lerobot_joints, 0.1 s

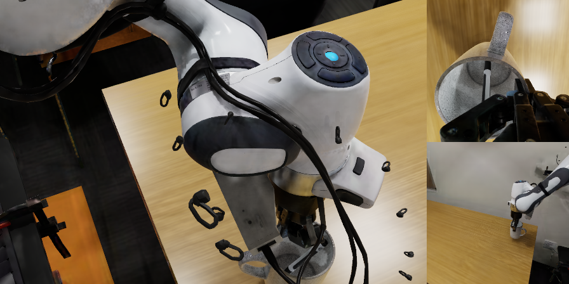R joints -13 15 -6 -125 3 140 -16, 530 -181 124, 0 1 -100, 10 100 1, 5. Camera 288 -441 798, 26 53 -81, 90 -44 0
{"j1.pos": -12.9, "j2.pos": 15.0, "j3.pos": -6.4, "j4.pos": -124.8, "j5.pos": 2.6, "j6.pos": 140.1, "j7.pos": -16.4, "grip.pos": 6}

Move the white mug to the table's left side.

{"j1.pos": -12.7, "j2.pos": 14.1, "j3.pos": -6.8, "j4.pos": -125.1, "j5.pos": 1.8, "j6.pos": 139.4, "j7.pos": -15.7, "grip.pos": 0}
